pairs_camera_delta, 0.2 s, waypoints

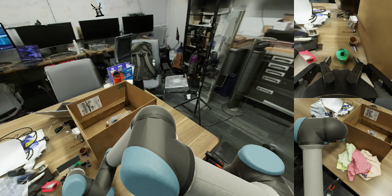R -378 382 709, -43 23 87, 77 -41 49, 68. Camera 765, -5 -81 -59

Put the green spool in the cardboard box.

position x=-6 y=+3 z=+13 rotation rx=+0.0 ry=+0.0 rz=+0.2 grip=+1
